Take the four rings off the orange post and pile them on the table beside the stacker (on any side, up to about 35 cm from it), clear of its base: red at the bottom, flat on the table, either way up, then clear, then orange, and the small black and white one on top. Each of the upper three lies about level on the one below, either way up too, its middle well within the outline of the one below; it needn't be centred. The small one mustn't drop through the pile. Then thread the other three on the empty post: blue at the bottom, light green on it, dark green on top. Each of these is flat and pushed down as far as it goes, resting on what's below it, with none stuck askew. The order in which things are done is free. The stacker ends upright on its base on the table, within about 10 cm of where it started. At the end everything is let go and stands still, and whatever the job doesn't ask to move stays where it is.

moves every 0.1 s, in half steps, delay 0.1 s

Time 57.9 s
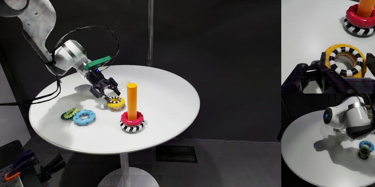C529 R470607433570554453444500417072e405496372

R473444469534524482500
R483458439548534477500
R490472414557538471500
R495482409563540471500
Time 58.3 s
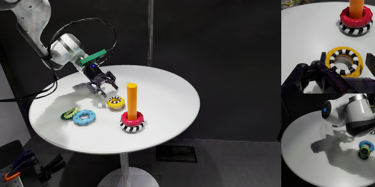C529 R468601433569555453435519426072e403492370

R497488410565538472500
R500490415565538472500
R500490420564538474500
R503492425565536472494
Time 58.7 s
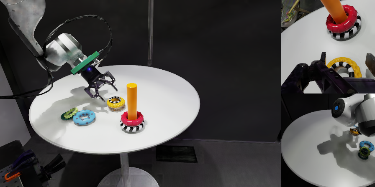C529 R468601423568558455427549452072e402484364

R505492425563534471494
R509496427563534471485
R511498426563534471490
R515502427562532473481
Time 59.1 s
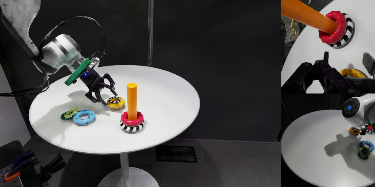C529 R470602415569560459430570485059e402479359

R517506427560532474490
R519510434552526478480
R520514443543520481488
R512508460527510490490
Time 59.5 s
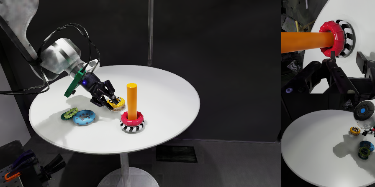C529 R473604409571561463440579514042e402476355

R505502474516502497500
R497496484508498501500
R496492488506496500500
R496492486506496502500
